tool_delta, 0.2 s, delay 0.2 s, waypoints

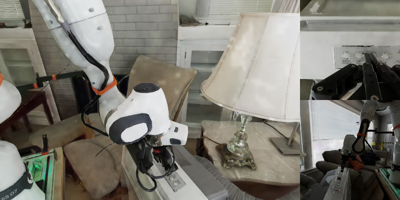R 51 511 436, 19 98 6, -44 3 90, 0. Camera 793, -1 46 89, 100 2 0

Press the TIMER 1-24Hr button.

R499486508499500498499
